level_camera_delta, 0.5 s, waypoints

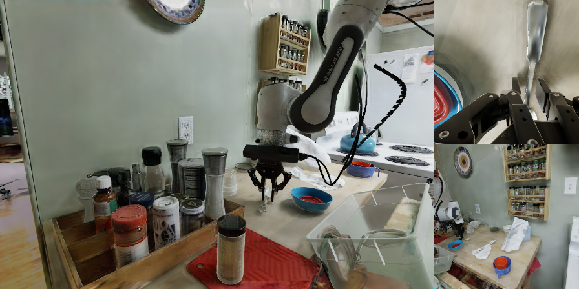R 166 288 624, 1 100 -1, -92 1 40, 25. Camera 307, 0 19 98, 100 -1 0

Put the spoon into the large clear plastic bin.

R499503503501500500499
